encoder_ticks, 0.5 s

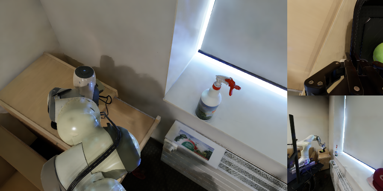R joints 20 57 -6 -82 27 142 10, 706 219 25, 6 21 -98, 26 94 22, 12. Camera 150 6 1024, 51 -8 -85, -15 -99 0
2277,2696,1977,1116,2353,3667,2163,12

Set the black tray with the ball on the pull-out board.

2288,2654,1965,1085,2348,3657,2170,0
